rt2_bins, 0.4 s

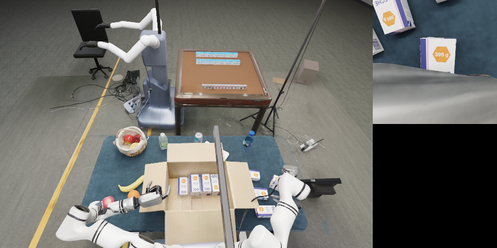R 425 -586 109, -12 12 -99, 91 -40 -15, 82, tips -28 80 131, -43 150 141, -39 72 81, -50 83 67, -67 79 58. L 319 188 310, 81 -27 -53, -29 -96 4, 87, tips 27 74 134, 48 149 144, 39 75 76, 52 82 65, 66 79 53. Camera -119 77 1277, 66 -3 -75, -3 -100 1

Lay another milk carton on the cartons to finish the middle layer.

0 129 128 123 128 128 128 37 128 128 128 128 128 128 128 128 128 128 128 128 128 128 128 128 128 128 128 128 128 25 128 128 128 128 128 128 128 128 128 128 128 128 128 128 128
